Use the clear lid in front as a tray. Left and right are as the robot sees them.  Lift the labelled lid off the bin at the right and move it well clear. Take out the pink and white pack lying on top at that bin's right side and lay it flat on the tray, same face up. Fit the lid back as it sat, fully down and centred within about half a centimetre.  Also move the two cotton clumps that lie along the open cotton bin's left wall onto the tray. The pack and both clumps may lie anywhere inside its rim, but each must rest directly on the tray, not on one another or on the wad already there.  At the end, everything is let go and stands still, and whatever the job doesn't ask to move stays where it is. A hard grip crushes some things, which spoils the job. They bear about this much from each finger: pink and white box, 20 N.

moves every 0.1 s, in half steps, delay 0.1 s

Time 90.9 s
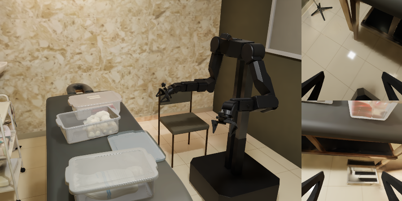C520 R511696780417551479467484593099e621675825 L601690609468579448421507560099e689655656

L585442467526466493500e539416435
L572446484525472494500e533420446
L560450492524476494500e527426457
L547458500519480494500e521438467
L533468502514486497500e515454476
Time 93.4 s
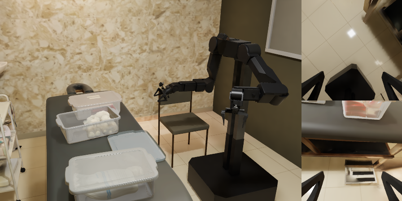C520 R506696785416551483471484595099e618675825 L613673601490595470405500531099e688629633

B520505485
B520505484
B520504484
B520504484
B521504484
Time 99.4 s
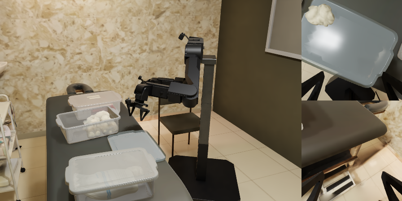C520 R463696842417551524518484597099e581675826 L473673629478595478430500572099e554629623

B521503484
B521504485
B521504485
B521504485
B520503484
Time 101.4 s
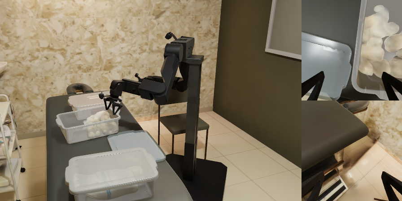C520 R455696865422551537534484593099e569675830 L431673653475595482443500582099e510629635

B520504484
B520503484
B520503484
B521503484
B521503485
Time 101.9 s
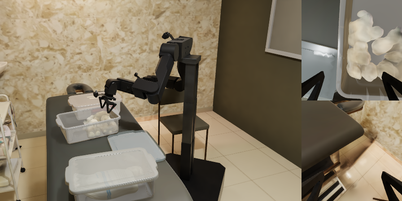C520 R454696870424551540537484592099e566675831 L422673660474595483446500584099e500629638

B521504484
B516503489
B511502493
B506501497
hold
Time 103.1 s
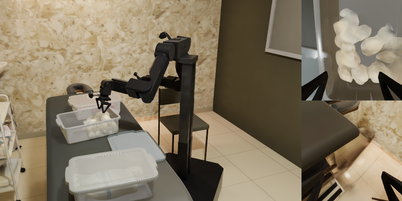C520 R453696876425551542541484590099e563675833 L415678667482597483453506588087e488629643

L511594469487500471500e456484515
L506582463486500482500
L502574475494496492500
L505576491500494496500
L510566498500496496500e494518516
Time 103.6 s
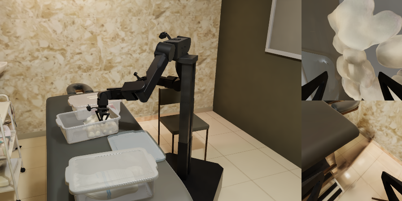C520 R453696876425551542541484590099e563675833 L415696663496597476457520588087e482628646

L508550492e490506511
L501536487
L503538486
L507530495
L509522496500496496500
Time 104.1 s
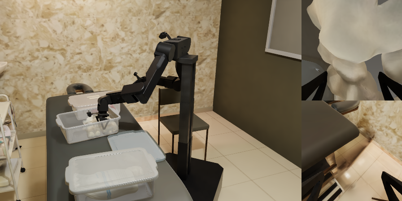C520 R453696876425551542541484590099e563675833 L415706663496597476457520588087e481632649

L509516496
L509516496
L509516496
L509516496
L507512497501498497460
L506510499501500497460
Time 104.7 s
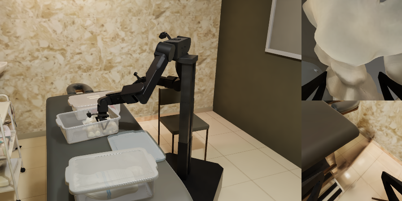C520 R453696876425551543541484590099e563675833 L415707663497597477456520588080e480633650

L505506502501500497460
L505506502501500497460
L505506502501500497460
L505506502500500500460
L505506502
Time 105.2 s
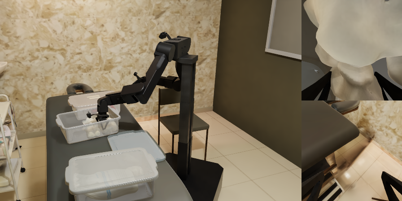C520 R453696876425551542541484590099e563675833 L415707662497597477456520587071e480633650

L506506504
L506506504
L506506504
L506506504
L506506504
L506506504
L506506504
L506506504
L506506504
L506506504
L506506504
L506506504
L501504502
L495500498
L491494495
L488486492
L487466490
L484444487
L479408487e484430468
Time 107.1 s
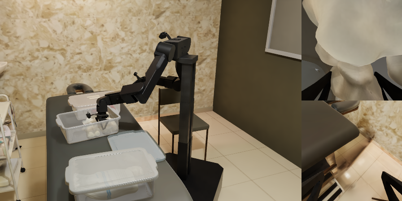C520 R453696876425551542541484590099e563675833 L415706662501597477456521587071e479631649

L473380494500504509490e483412462
L470352496498506516490
L479346502502504521460
L510364478502506521460
L542388447501508517460e561368434
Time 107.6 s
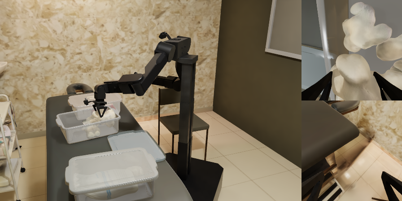C520 R453696876425551542541484590099e563675833 L413683660497598478453518586068e478615642

L569442424493508505490e565378445
L543460444489510505490
L545484458498508501490
L534488474501508502490
L559500446499506498490
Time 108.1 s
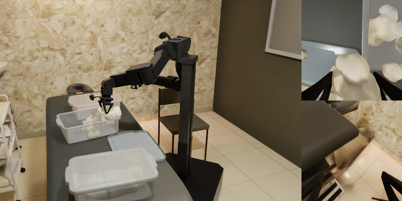C520 R453696876425551543541484590099e564675833 L427671644492597478455516588068e494595631

L572508429500508500490
L593534413500502496490
L585552416498502496490
L571564414495502498490
L567576414496500495490
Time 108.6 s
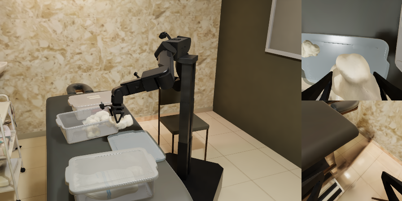C520 R453696876426551543541484590099e564675833 L446680627494598479461517591068e516601627

L557586427495500493490
L550594439495500493490
L523582468e496548511
L499566487e488552512
L485548500
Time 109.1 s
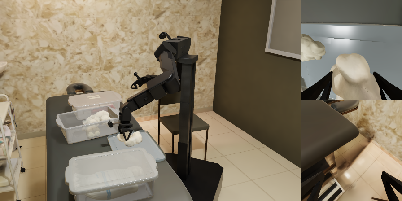C520 R453696876425551543541484590099e564675833 L458702613498597478462520590068e521608628

L488536497
L491518495
L499514498
L508512503
L510512502
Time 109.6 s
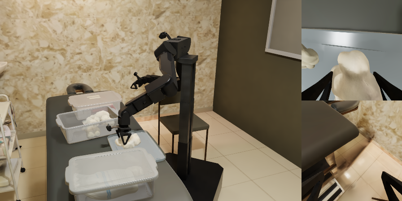C520 R453696876425551543541484590099e564675833 L455706612496597477461520590068e519613629

L510512502499502498533
L510512502499502498533
L511512504500502496528
L496498502500502500509
L485492500
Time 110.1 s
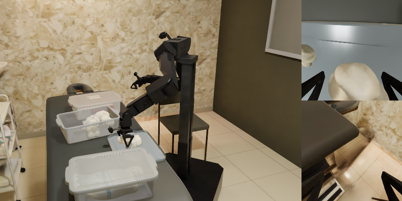C520 R453696876425551543541484590099e564675833 L459709613498597478462520590098e520614629

L487494499
L489494500
L491494500
L493496499
L493496499
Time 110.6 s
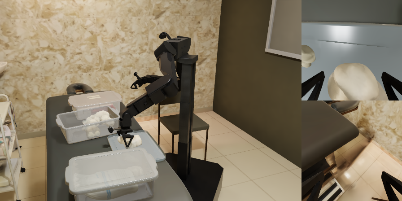C520 R453696876425551543541484590099e564675833 L458709613498597478462520590098e520614630

L496496500
L496498502
hold
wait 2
Le517524508
Le533548516
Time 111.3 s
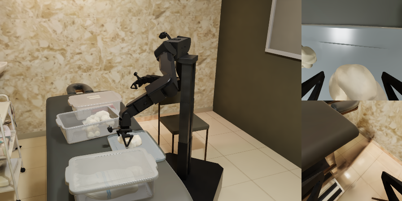C520 R453696876425551543541484590099e564675833 L457708612498597476464522591098e520615630

L500508509506494504500e544566525
L512512503e543570529
L507504495e539572533
L502500495
L507504495
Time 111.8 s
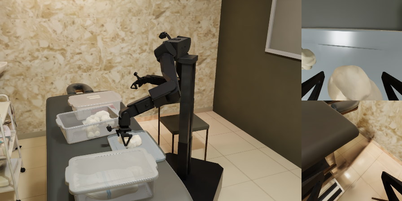C520 R453696876425551543541484590099e564675833 L456708613495597477463519591098e527625634

L512504497
L508504499
L504502500
hold
hold
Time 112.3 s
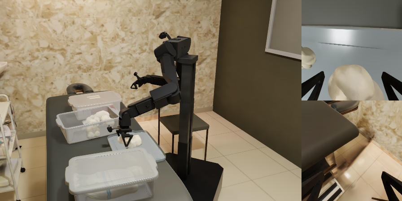C520 R453696876425551543541484590099e564675833 L457708613497597477462520591098e528628635

hold
hold
hold
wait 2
L501478506
L500454511
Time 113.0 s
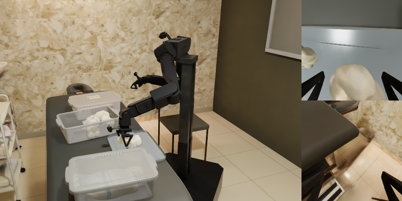C520 R453696876425551543541484590099e564675833 L457708613497597477463520591098e529629636

L495426518
L495412519
L488388516499506503500
L479368516500508504500e505412467
L441380535498520505500e467408464
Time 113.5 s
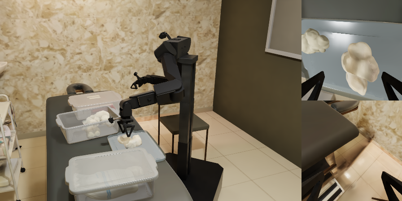C520 R453696876425551543541484590099e564675833 L460693614500598479460520589098e534623633

L415406555494532501500
L388452584501534502500
L385484591503536501500e380448489
L386498593503538497500e363438496
L392496577495538493500
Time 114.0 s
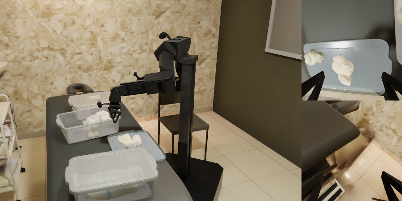C520 R453696875425551542540484590099e563675833 L439675628493598480479518596098e516607628

L389500576501532497500
L397502569498530496500
L394500563496528495500e392498538
L393500566498528496500e414550544
L394516563499528492500
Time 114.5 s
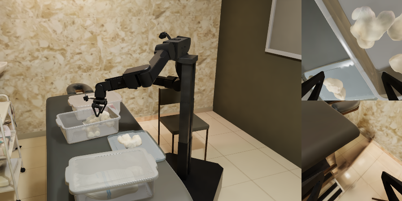C520 R453696875425551542540484590099e563675833 L412674648490598482509519598098e487600634

L408538568503524486500
L454562529496514471500
L489574496492504462500
L504564474490498467500e446508545
L509554476492498473500e456498534
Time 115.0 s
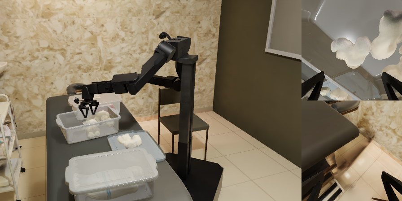C520 R453696876425551542541484590099e563675833 L397684659505598481530517594098e469616648

L509526481493500484500
L506512489498496495500
L506506493
L505506496
L507506495
L505504496
L505504498
L503502497
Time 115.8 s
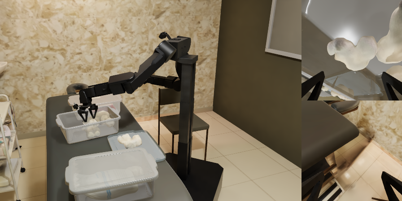C520 R453696876425551543541484590099e563675833 L397689657514597478532516593098e464616653

L503502497
hold
L501510493
L500520489
L504530483
L504538485
L507546490e487504515
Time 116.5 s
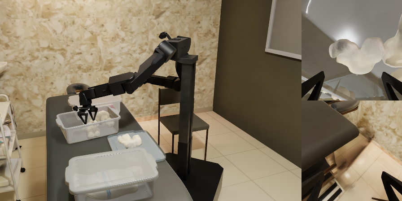C520 R453696876425551543541484590099e563675833 L397692654513597478531517593098e464616653

L509552490e487506515
L510544487
L503536492
L504534494
L509538490
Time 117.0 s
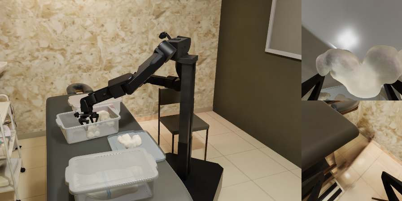C520 R453696876425551543541484590099e564675833 L398702652513597479532516593098e462618656

L509526490
L509514491
L508508492
L507508495
L506508493
L507508495
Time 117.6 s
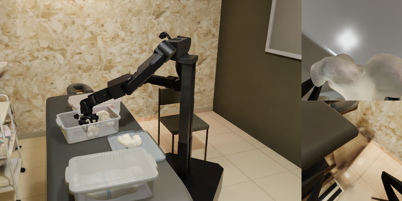C520 R454696876426551543541484590099e564675833 L398705652513597479532516593099e460620658

L507506495497500499460
L505506498497500499460
L504504500500502500460
L504504500500502500460
L504504500500500500460
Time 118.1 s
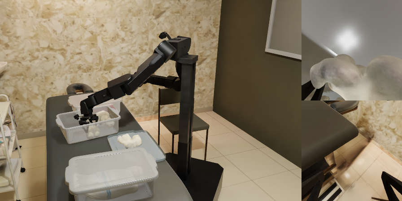C520 R454696876426551543541484590099e564675833 L398705652513597478532517593090e460620658

hold
hold
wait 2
Le515526500
Le529552502
L496504515507496501490e523550507
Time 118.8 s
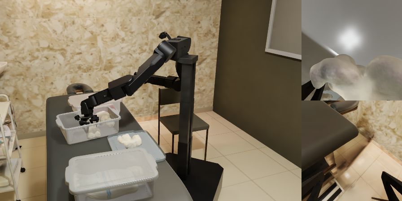C520 R454696876426551543541484590099e564675833 L399706650514596475534520592090e462622658

L493502514505498502490
L502504505
L505504502
hold
hold
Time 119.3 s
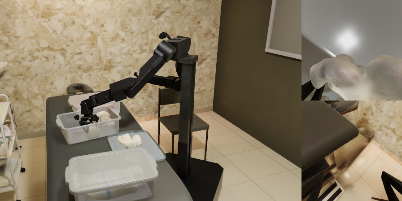C520 R454696876426551543541484590099e564675833 L399706651513597477532518593090e464626658

hold
L505504496
L505504496
L505504496
L503502497
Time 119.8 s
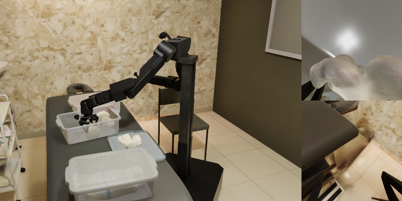C520 R454696876426551543541484590099e564675833 L398706652513597478532517593090e465627659

L503502497
hold
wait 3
L497492499
L494484501
L492462501
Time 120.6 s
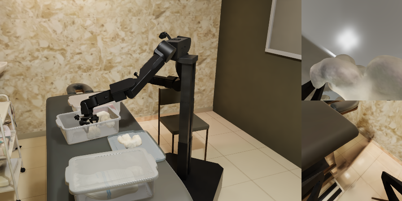C520 R454696876426551543541484590099e564675833 L399706651514596477532517593090e465627658

L488442503
R500498480489500505460 L482412504504502509490
R502498460476502511460 L480388500503502512490e516442452
R500490441466502517460 L478368501510498528490e538424428
R504494420459502520474 L483358497514498542490
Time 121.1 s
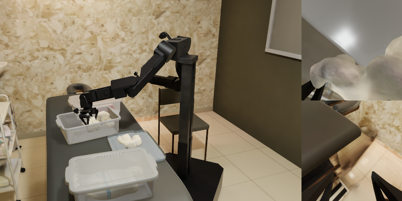C520 R453695873423552538542495591057e564675830 L399691652513598482527514595090e469620651

R507496416459504520490 L526376484514492537490
R506492421457504521500 L561394475510486528490
R505490421457504521500 L596438460500486509490e560324438
R506490425459504520500 L611468455493488494490e548348461
R507492421456504519500e522502451 L623486441483490481490
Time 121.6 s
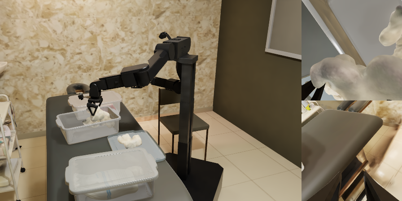C520 R452694853415548520540537584038e566678815 L412670642494600493506508600090e489597633

R508494422458504518500e526500460 L630502458501480487490e627552462
R506492419462500519500 L649516450503476488490e644560465
R505492417459500520500 L634518452505476491490
R502492411456502519500e522498455 L609520460502486495490
R507492421456504519500e528496468 L599522461501488497490
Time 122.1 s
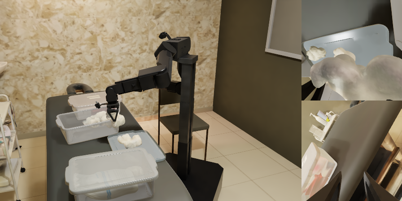C520 R453693836408539506533568565038e569678805 L443673627511599488491513599090e511598627

R507492416462498519500 L614534457501488493490e580488498
R508496422460502518500 L618540455501488493490e577486501
R503494413455502517500e520494465 L615536454500488491490
R503502442472502510500e521498502 L561522475501492497490e549512507
R507514440478496505500 L566522467500492496490
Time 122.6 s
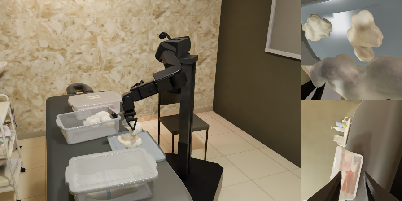C520 R452688818402519499518593531038e573677795 L470681614516598489480514597090e533599627

R511514441468498512500 L581530456498490496490
R511518450476498506500e520498506 L574526464498488494490e538502507
R507522436471500504500e518500505 L584530461499486492490
R499504437474480511500 L566546467500492496490
R501518443479466507500 L583568460499488494490
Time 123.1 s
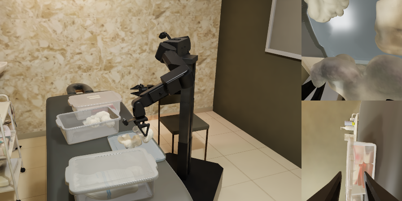C520 R452686804400506493506600506038e576676797 L489688604521597490472516595090e543600628

R497524468493460503500e489510594 L560578478501490493490
R488518483502458504500e472510617 L515574495
R472506490509464505500 L483560507e467534499
R463504485503480501500 L481546506e469526498
R460506469500488500500 L484522503
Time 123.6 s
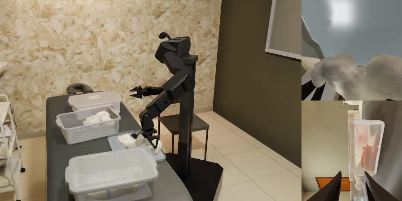C520 R450689797407501463501600501038e572678812 L501704599525596490467518593090e544606630

R458502468500492500500 L485514506
R468500477e464502513 L489508509
R481494482e480500513 L489508509
R494500492 L489506509503502501514
R497504499 L489506509503502501510
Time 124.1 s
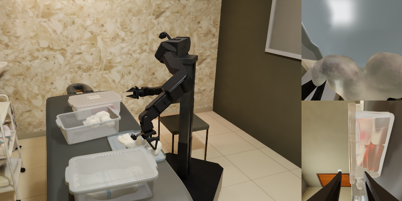C520 R444689792409500459500600500038e565678815 L500705598525596490467518593090e542607629

R496504502 L491506508503502501510
R498504501 L491502504
L492498501
L494498501
R499502503 L496498500
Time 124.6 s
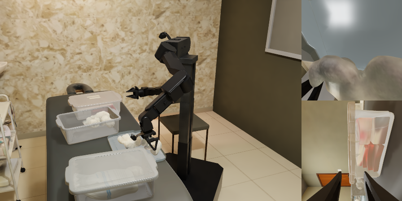C520 R444689792409500459500600500038e565678815 L500706599525596491468517593098e541608630

R499502503 L496498500
L496498500
hold
hold
hold
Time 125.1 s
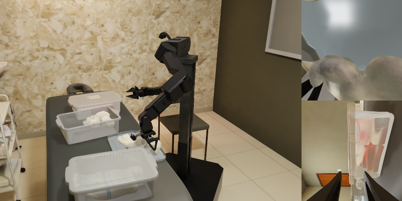C520 R444689792409501459501600500038e564678815 L499706599525596491468517593098e541607629

hold
R483500490 L509490505
R468500481 L517480510
R455496472 L521458513
R453494462 L525448517
R458492457494498502500e452498499 L519426518
R466494462494498502500e458496509 L509412520
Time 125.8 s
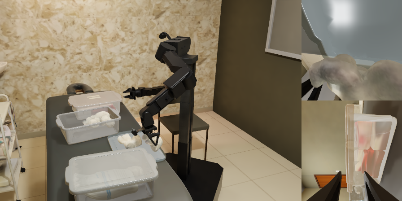C520 R436690790409502459501600501038e557678816 L502697601525596491468517593099e546601629

R475500474 L502406519
R480504485 L499408518
R488502488 L502428514
R493498488e488498512 L502444510e533486512
R497494488e492498512 L504472509e526502510
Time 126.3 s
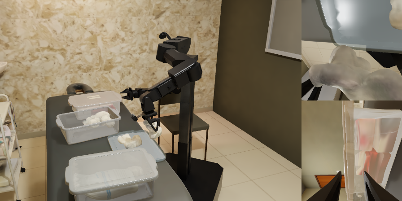C520 R431690787409501459501600500038e551677818 L502676603525596491468517593099e553590630

R500496489 L503490503
L505500502
L506502504
L506502504
L506502504
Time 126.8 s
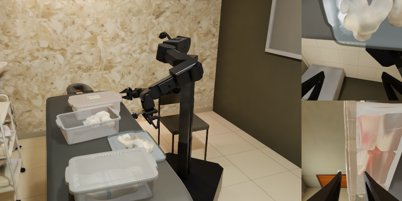C520 R431689785409500458501600499038e550677819 L502674603525596492468517593099e555590631

L503502503
hold
hold
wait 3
R500502500500500500462
R500502500500500500462
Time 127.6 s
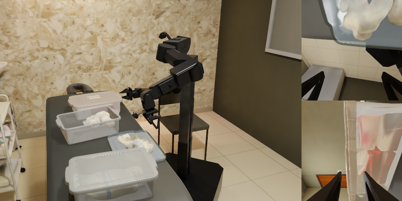C520 R431689785409500458501600499038e550677819 L502674604525596491468517593099e556590632

R500502500500500500477
R500502500499500498486
R500500500499500498486
R500500500500500500486
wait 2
R500498500496500506490
R500496500494500511490
R504498500494500507490 L485498520500502504500
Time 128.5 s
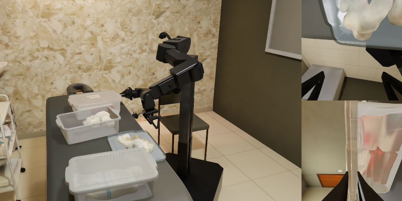C520 R431688785409497458497600499015e550677819 L502674604525596491468517593099e556590632

R505498502 L467498540501504506500
R505476502e506500519 L440498574506510513500
R504458505e507498525 L424496592505512517500
R510438509503498507490 L411496611506514519500
R511420510499500507490 L406496621508516518500
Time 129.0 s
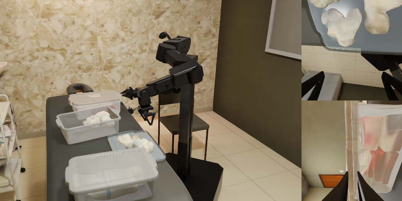C520 R432687786409498459499600498015e551676822 L492673617515599492468513594099e555594631

R501426548498502510490 L397494625506520519500
R495448583498504510490 L396492623505520522500e421510478
R487480621502508504490 L402492625507520521500e409502476
R478482636504510505490 L409492627506520515500
R470478631502508506490 L406494626508518518500
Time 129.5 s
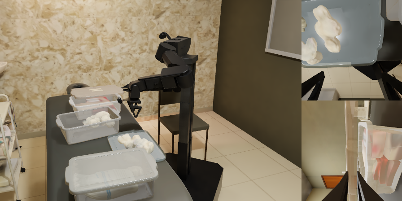C520 R433679802408497460498600496015e554675830 L469672644497600495476504597099e541600628

R472484626502508504490 L404492626508518518500
R474492627503508501490 L410492624507516517500
R476494630503508501490 L410492624505518517500
R475490633501508502490e473480542 L413492621505518517500
R474490631501510502490e468478538 L416494619505516517500
